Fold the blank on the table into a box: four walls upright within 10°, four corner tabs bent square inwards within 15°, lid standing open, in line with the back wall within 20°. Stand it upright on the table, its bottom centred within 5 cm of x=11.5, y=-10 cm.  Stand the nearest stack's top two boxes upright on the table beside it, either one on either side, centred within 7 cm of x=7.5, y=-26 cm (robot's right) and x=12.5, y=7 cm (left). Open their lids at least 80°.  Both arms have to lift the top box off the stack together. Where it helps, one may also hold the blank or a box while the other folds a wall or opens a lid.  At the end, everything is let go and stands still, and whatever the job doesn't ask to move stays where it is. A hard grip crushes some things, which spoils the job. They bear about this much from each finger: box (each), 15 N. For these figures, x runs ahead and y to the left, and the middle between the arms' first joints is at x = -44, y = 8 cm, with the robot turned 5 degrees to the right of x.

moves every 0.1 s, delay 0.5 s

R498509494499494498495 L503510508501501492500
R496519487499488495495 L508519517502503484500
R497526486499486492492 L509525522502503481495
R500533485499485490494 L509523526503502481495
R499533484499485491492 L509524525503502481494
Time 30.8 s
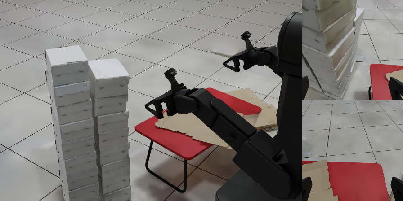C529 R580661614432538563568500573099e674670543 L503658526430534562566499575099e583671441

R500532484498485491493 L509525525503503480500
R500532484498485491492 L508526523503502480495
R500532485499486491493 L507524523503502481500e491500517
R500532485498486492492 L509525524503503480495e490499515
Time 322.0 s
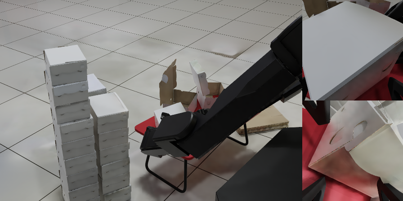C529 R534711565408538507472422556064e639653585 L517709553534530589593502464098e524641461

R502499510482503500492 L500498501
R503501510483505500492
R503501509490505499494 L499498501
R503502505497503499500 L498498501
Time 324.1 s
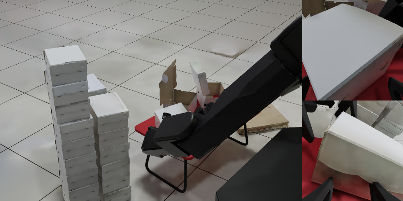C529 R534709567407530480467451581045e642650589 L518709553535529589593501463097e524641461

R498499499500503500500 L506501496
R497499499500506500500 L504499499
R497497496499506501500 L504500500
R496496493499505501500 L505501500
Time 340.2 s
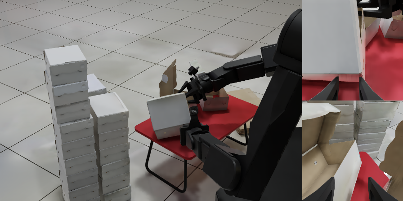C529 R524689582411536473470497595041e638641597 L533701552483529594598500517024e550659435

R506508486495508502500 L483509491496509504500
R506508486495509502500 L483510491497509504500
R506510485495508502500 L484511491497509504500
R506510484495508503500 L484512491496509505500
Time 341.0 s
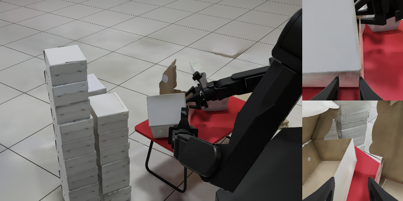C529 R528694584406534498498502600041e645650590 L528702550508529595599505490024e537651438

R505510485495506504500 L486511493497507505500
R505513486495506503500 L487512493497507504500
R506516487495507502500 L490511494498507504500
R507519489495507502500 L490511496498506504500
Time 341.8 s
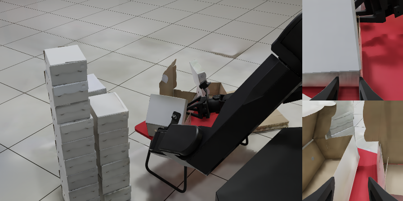C529 R531699581405525517521512597041e649659578 L522705548529534590592516464024e526643447

R507518494497503499500 L501511499498502501500
R506516495497503500500 L502512498499503502500
R506516495497503501500 L501511499499503503500
R506514495 L502511498
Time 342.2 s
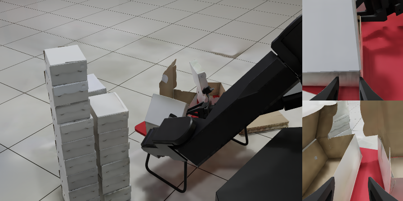C529 R532702578405519526529519594041e649663571 L518707547537536585585523453024e522639453

R505515494498501498500 L502512497498502500500
R505514495498501499500 L502513498499503500500
R505514495497501499500 L501514499
R506514495498501498500 L503513498
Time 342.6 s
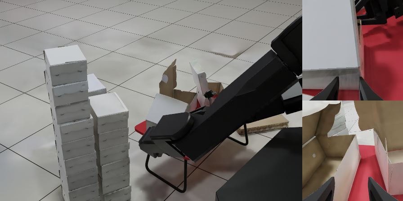C529 R533705578406517530533522592041e648664568 L518708547541537584582526449024e521638456

R506514495499500497500e503504492 L504511497
R506513495499500497500 L505510497
R506513495499500497500 L504510497
R506513495499499497500 L504507498
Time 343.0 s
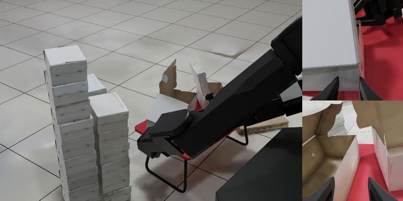C529 R534707577406515532535524591041e648665566 L517709547543536583580528446024e521637459

R506513496499499497500 L503504499
R506511496499500497500 L502502500
R505509497 L502502500
R502504498
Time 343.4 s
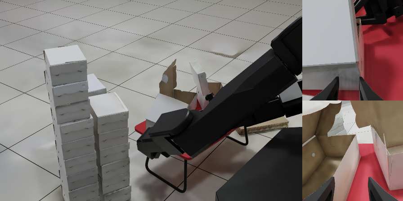C529 R534707577407515533536525590041e648666564 L517710548543537583580528446024e521637460

hold
R498498500
R498498500
R498498500
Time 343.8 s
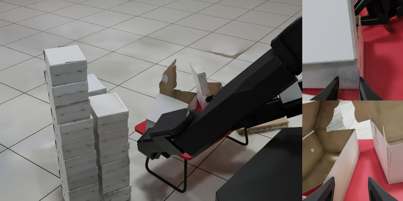C529 R534709577407517532536526590041e648666564 L517711548543538582580528446024e521638460

R498498500
R498498500
R499498500
R499498500
R499498500
R499498500
R499497500 L498500500500499499495
R499496499500501500500 L496500502500498498495
R500495499501505501500 L494500504500493496492
R500492499501508502500 L491498506500489495492
R501494496499508502500 L490497504500488494492
R502494497499508502500 L490495504500487494494
R501495498499508502500 L491494504500487494500
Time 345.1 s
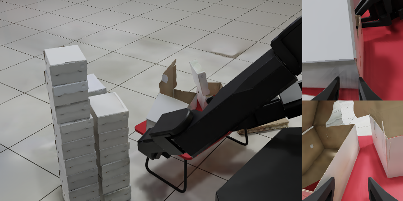C529 R536711576407520532537525590041e649666563 L517711548543538582580527446021e522638460

R502496500499509502500 L493493504501489494500
R501496499500509502500 L492492504501489495500
R502497499500509501500 L490492505501488495500
R503500500499509501500 L492491505502489494500
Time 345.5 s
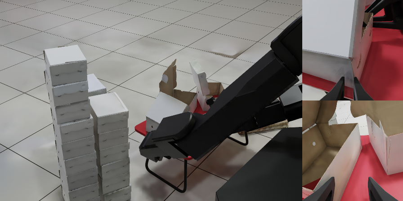C529 R536711575411520541545524586041e647667559 L515713549533537587589520458009e523641459

R504501501500509501500 L492490506501489495500
R505503502500510500500 L492490508501488495500
R506506502499510499500 L494489509502489494500
R511506506499506498500 L494490506503494497500
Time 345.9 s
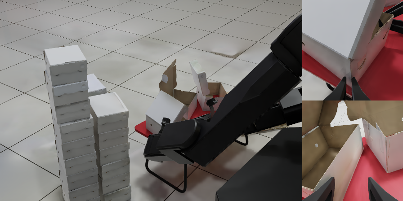C529 R535709574416519550553524581041e645669554 L512713549520536591596511475006e527644455

R514505509500503498500 L491488503503499500500
R519502514 L488489499502499501500
R518498515e516500513 L484490496502497501500
R517497517e514499515 L483491495501497502500
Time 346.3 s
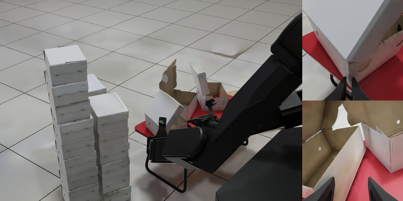C529 R534708571421517559561525575041e642669548 L509714550507537593600502492006e530647451

R516499517 L482490493501495502500
R515497517 L483490492501494502500
R516496516 L483490489501494501500
R518499515 L481491487500494502500
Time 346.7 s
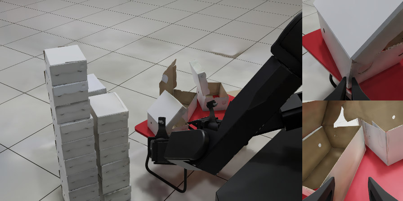C529 R536709570422519560563526573041e643670546 L509713550505535593600499495006e531649450

R518501515 L479491487500495503500
R515502513 L483491490500497502500
R512502512 L484492492
R511503512 L484492493
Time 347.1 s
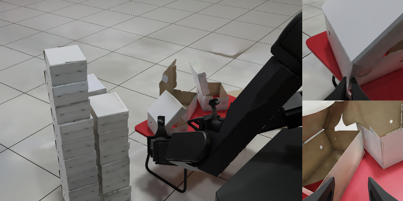C529 R538707572422518560562526574041e645670549 L508712551501534594600499500006e532649449

R511503513 L484493492500498502500
R511503513 L484493492500498502500
R510503511 L484493492500498502500
R506502505 L487495493
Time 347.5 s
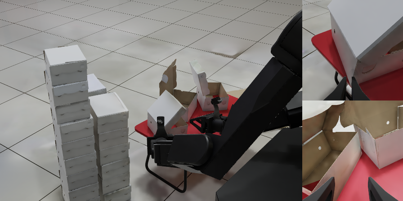C529 R540706572422518560562526574041e648670549 L507711549497534594600499503006e533650447

R502500503 L493496498
R501499503 L497497501
R501499503 L499498501
R501499502
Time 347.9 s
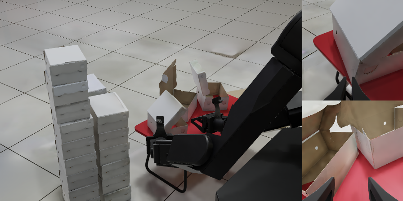C529 R541707574422518560563525574041e649670550 L505710548496534594600499504006e533650446

hold
hold
hold
R499495500501494499500 L500494491501498501500
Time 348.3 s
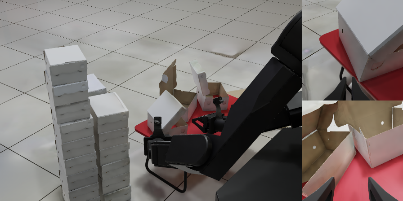C529 R542707574423518561563525573041e649670550 L504710547495535594600500505006e533649445

R499489500502488498500 L500489482502495501500
R499482501505485498500 L506486476503495500506
R496479498505484498500 L513490476502495499506
R492476496504483499500 L522488491503497500508
R491473499505484499500 L528487502503498501505
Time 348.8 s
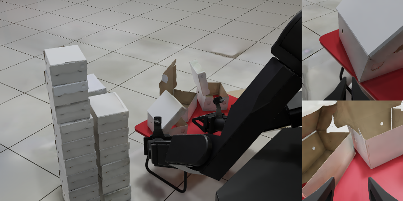C529 R542707575423519560563525573041e650670551 L503709547494534594600500506006e533649444

R492476501506484499500 L532490509503499500507
R492479499505484499500 L534492512503500499505
R491484500505484498500 L533495514502500499506
R491485501505484498500 L535494518503500499500
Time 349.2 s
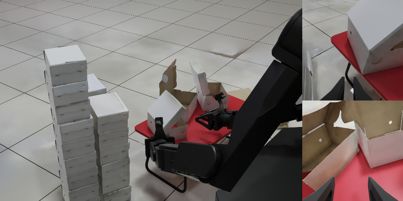C529 R544705575414523546550520584041e657668560 L504705539485532594599501515011e537649434

R489488503505485498500 L534495518503500498500
R489491504504485498500 L533497517
R488496505504485497500 L530499516
R489501508505486496500 L530500517
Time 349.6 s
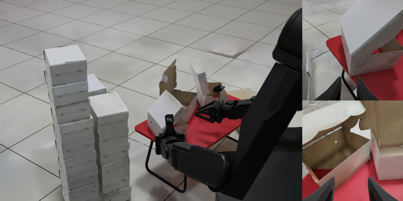C529 R543698574407525527531515594041e659663572 L511701539481530594598502519019e542652429

R491505511505486495500 L530501517
R491505510505486495500 L532502517
R494505511504493496500e490491511 L525502513e514510508
R495504510503494496500e490493508 L523502512e514509508
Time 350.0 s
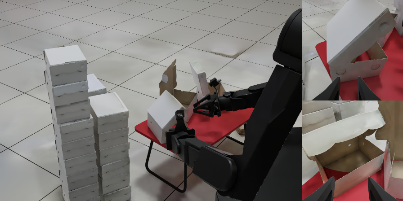C529 R539693574404525507510510599041e658657582 L520700544480529594598502521021e547655430

R495504504502491497500 L520502511
R493504508504492497500 L519500511
R493501511504496498500 L516500509
R494503508504494498500 L513501507
